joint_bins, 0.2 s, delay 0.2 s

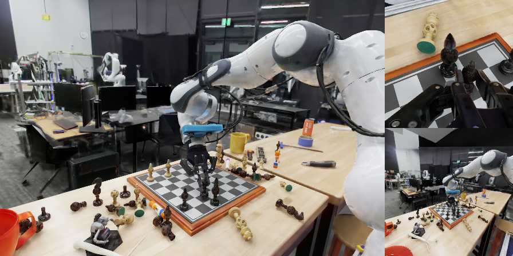R joints -30 37 27 -93 4 80 24, 468 1 76, -71 33 -62, 43 90 -1, 20. Camera 28 472 416, 71 -66 -24, -67 -74 5

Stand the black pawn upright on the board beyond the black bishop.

128 128 128 128 128 129 128 0
